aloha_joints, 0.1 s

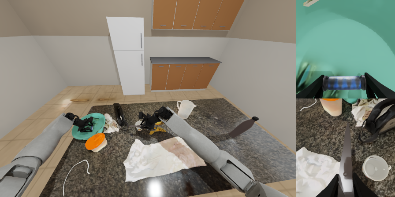R joints -28 -25 43 105 3 -47 63, 497 88 190, 2 71 -71, 100 -4 -1, 22. L joints 27 53 -25 -54 -6 -7 78, 585 563 30, 11 -43 -90, -97 -25 0, 58. Torso joints -275. Base. Camera 154 59 743, 77 -3 -64, -3 -100 1
[0.466, 0.919, -0.437, -0.942, -0.100, -0.114, 1.364, 0.64, -0.495, -0.439, 0.758, 1.837, 0.052, -0.823, 1.100, 0.25, -0.275, 0.000, 0.000, 0.000]

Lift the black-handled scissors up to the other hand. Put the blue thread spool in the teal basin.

[0.472, 0.910, -0.441, -0.925, -0.105, -0.124, 1.359, 0.57, -0.503, -0.429, 0.765, 1.826, 0.053, -0.820, 1.104, 0.17, -0.275, 0.000, 0.000, 0.000]
